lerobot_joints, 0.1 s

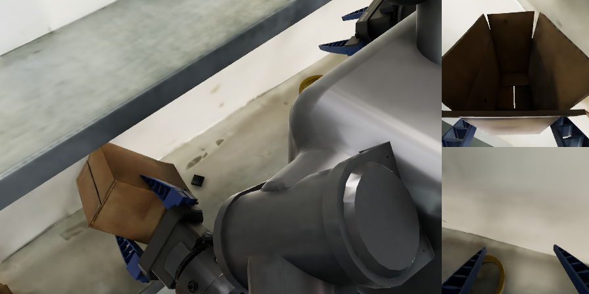R joints 18 -22 -34 -143 123 -70 71, 344 -322 132, 80 20 -57, 25 -97 2, 101. L joints 44 41 -33 -141 -99 36 117, 281 225 141, 99 -3 -11, -5 71 -70, 82. Camera -123 416 788, 47 -43 -77, -67 -74 0
{"right_j1.pos": 17.8, "right_j2.pos": -22.0, "right_j3.pos": -33.5, "right_j4.pos": -142.7, "right_j5.pos": 123.4, "right_j6.pos": -70.2, "right_j7.pos": 70.6, "right_grip.pos": 100, "left_j1.pos": 44.0, "left_j2.pos": 40.7, "left_j3.pos": -32.7, "left_j4.pos": -140.7, "left_j5.pos": -99.4, "left_j6.pos": 35.6, "left_j7.pos": 117.5, "left_grip.pos": 82}

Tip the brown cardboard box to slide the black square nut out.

{"right_j1.pos": 17.8, "right_j2.pos": -22.0, "right_j3.pos": -33.5, "right_j4.pos": -142.7, "right_j5.pos": 123.4, "right_j6.pos": -70.2, "right_j7.pos": 70.6, "right_grip.pos": 100, "left_j1.pos": 44.4, "left_j2.pos": 40.4, "left_j3.pos": -32.1, "left_j4.pos": -141.4, "left_j5.pos": -98.7, "left_j6.pos": 35.0, "left_j7.pos": 120.3, "left_grip.pos": 75}
